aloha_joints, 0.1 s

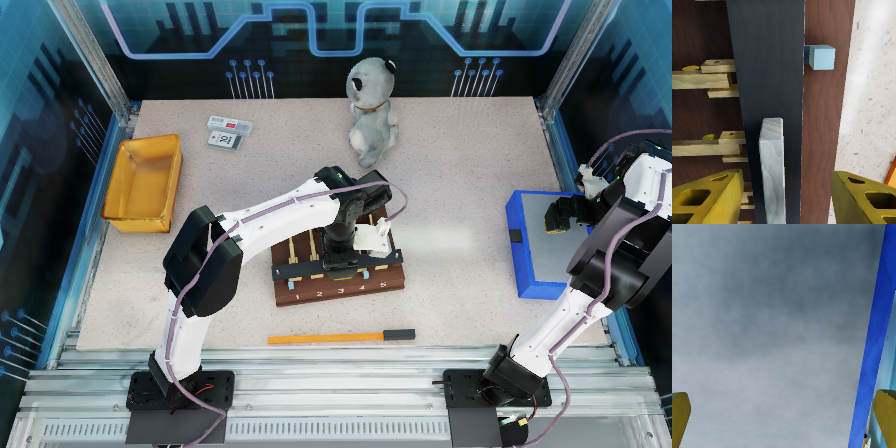R joints -36 110 89 -70 -7 -31, 297 -498 104, 6 11 -99, -8 -99 -11, 93. L joints -51 117 98 -71 2 31, 236 -1 97, -3 -1 -100, -99 -12 3, 43. Camera -173 7 956, 50 0 -87, -1 -100 0
[-0.898, 2.038, 1.708, -1.245, 0.039, 0.539, 0.46, -0.633, 1.915, 1.553, -1.224, -0.115, -0.545, 1.00]

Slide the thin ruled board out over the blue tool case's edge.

[-0.896, 2.036, 1.670, -1.207, 0.006, 0.513, 0.45, -0.635, 1.924, 1.524, -1.177, -0.105, -0.563, 1.00]
